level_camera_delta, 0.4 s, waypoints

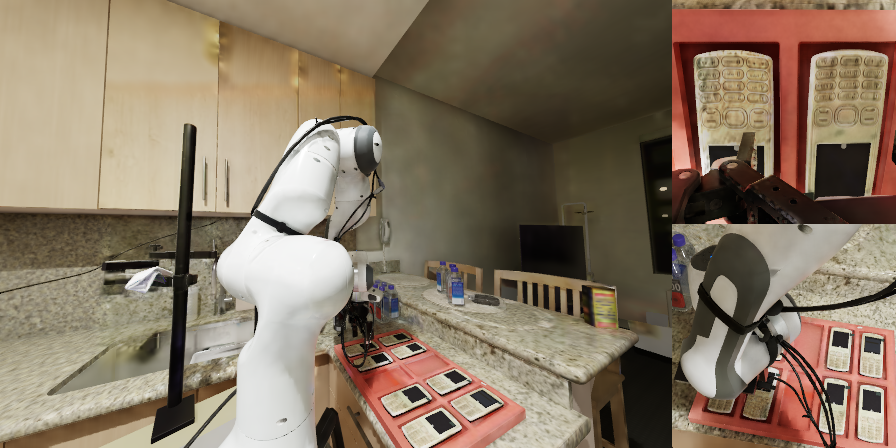R 89 411 731, 2 100 2, -38 -1 92, 86. Camera 467, 0 -5 100, 100 1 0

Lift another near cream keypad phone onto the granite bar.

R513513441499498501499
